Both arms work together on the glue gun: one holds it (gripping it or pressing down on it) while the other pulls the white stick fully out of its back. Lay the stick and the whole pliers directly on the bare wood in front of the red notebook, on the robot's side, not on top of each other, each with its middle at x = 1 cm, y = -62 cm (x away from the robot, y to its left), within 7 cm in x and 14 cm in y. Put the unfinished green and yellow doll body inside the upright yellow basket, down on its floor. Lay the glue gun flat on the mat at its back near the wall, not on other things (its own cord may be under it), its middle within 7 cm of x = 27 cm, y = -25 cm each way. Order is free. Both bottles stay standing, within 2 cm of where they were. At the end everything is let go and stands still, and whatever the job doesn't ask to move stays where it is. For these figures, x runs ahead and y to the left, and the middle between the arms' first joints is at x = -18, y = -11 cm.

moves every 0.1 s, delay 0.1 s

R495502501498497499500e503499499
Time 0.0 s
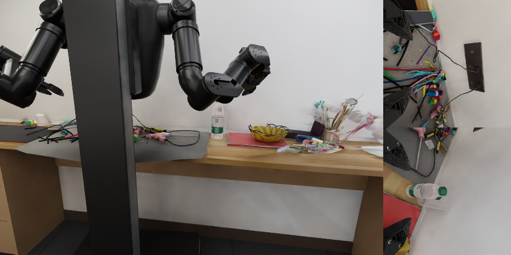C515 R548544544474557578594498533093e508527437 L330545560538557573589500454092e354528448

R480509502494491496500e511495498
R461518501488482492500e519491496
R446525495484475489500e527487495
R440527488483472488500e530484495
R440527479482472489500e530482496
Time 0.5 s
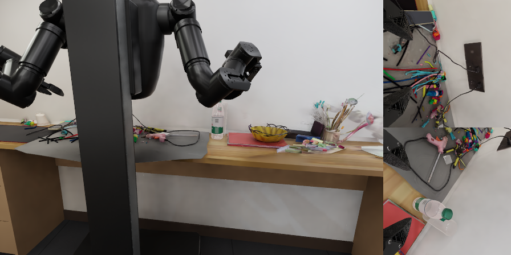C515 R533552543465574558582494558093e516524436 L330545560538557573589500454092e354528448

R447524473484475490500e528483498
R458518474488479492500e521486498
R473511481492487496500e513491499
R488504491497495499500e506496500
R496501497
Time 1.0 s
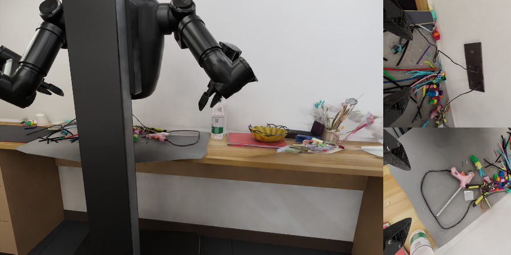C515 R513561533462588528557499582093e527517435 L330545560538557573589500454092e354528448

hold
hold
hold
R498501501500499500500e501501502
R492502505501497501500e501504505
R485504512502494502500e500509511
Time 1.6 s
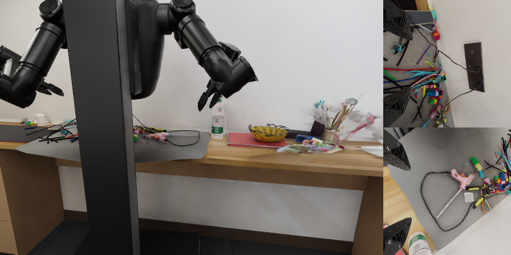C515 R512561533461588527556500583093e527518435 L330545560538557573589500454092e354528448

R477505518504491503500e498514517
R468506523505488504500e497517521
R459506527506485505500e496519526
R452505530508482505500e496520531
R445503531509480504500e495520535
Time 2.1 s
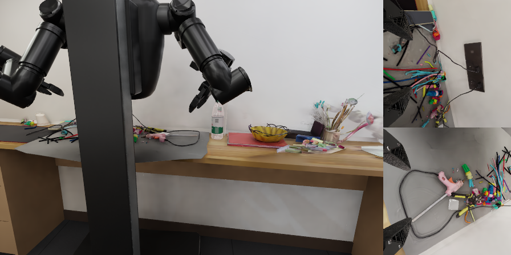C515 R497564544450583525537495593093e526525445 L330545560538557573589500454092e354528448

R438502530510477503500e494520540
R432499528512474503500e493519544
R429498524512472502500e493516547
R428497518512471500500e493513550
R428497512513469499500e493509552
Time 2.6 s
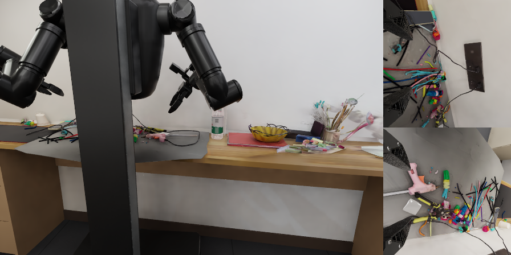C515 R464564557438577515494476597093e523533466 L330545560538557573589500454092e354528448

R431499506514468497500e493505552
R437503500514468495500e494501552
R443506493514468494500e494497551
R453510489514468492500e494493549
R463515487513468490500e494490547
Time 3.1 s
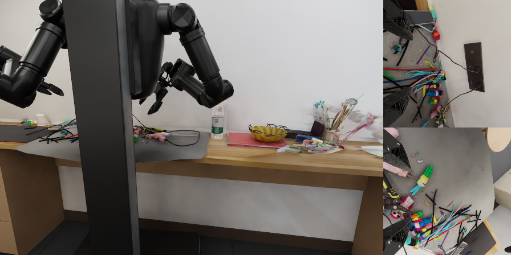C515 R432566556440580498441458569093e520534491 L330545560538557573589500454092e354528448

R474519487513470489500e495488545
R485522487512472488500e496486540
R494524489510474488500e496485536
R502524492509477488500e497484533
R507523495508480488500e498485528
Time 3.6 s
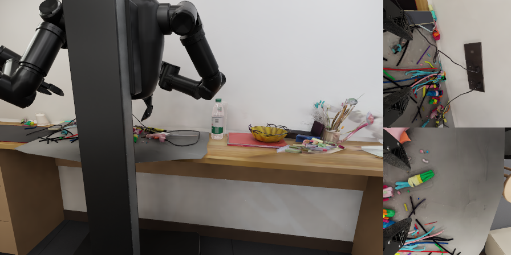C515 R422576549460591490409463521093e518528511 L330545560538557573589500454092e354528448

R511520498507483489500e498486523
R512516500506487491500e499488517
R510512501504491494500e500491512
R506507501502494496500e500495507
R504503502501498498500e500498503
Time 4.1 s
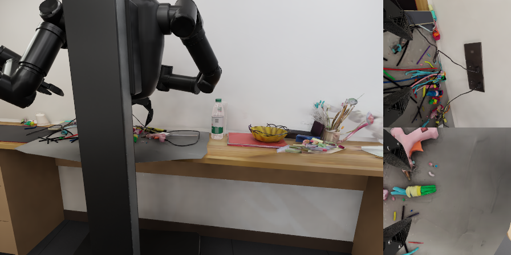C515 R427584548477597491403476495093e517523521 L330545560538557573589500454092e354528448

hold
hold
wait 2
R496503502500499500460
R492506503500498500460
R492504502500498500461
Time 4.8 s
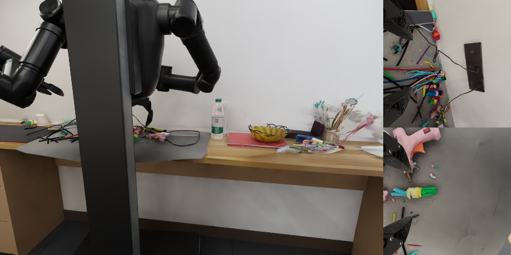C515 R426586549478597491403477493079e516522522 L330545560538557573589500454092e354528448

R496506501500499500478
R498509501500500500493e501496505
R500510500e501495505
R502509501
R502509501
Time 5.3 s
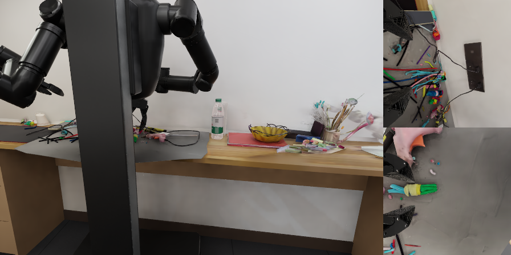C515 R425589549478597491403477491049e515521524 L330545560538557573589500454092e354528448

R501508500
R500507499
R499506499
R499505499
R499505499
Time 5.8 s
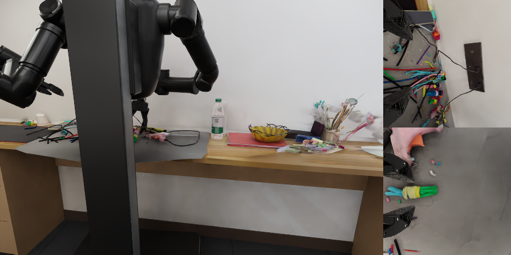C515 R425593550478597491403477492049e515522524 L330545560538557573589500454092e354528448

R499505498
R499505498
R499505498
R499504499
R499504499
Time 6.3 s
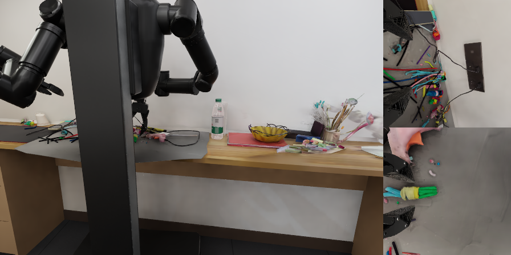C515 R425595550478597491403477492049e514522523 L330545560538557573589500454092e354528448

R499504499
R500505499
R499505498
R499505498
R499504498
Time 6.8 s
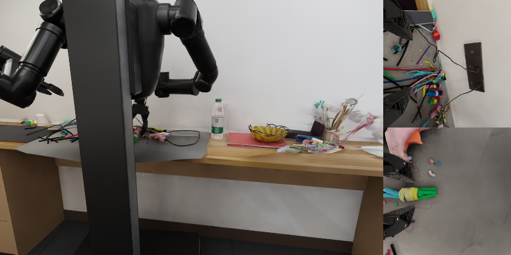C515 R425597550478597491403477492049e514522523 L330545560538557573589500454092e354528448

R499502499
hold
hold
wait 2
R500501499500500500460
R500501499500500500460
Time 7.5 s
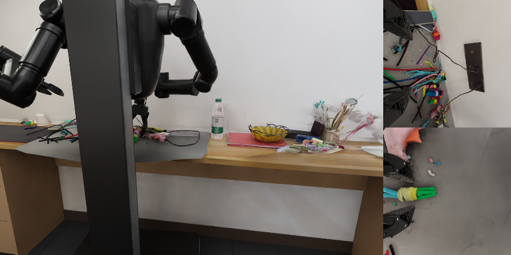C515 R425597549478597491403477492044e514522523 L330545560538557573589500454092e354528448

R500500500500500500461
R500500500500500500475
R500500500500500500475
R500500500500500500475
R501494500
R502488500
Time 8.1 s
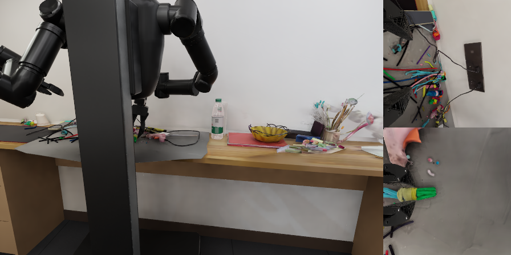C515 R425597549478597491403477492026e514522523 L330545560538557573589500454092e354528448

R503485501
R504484503
R504484503
R504484503
R504484503
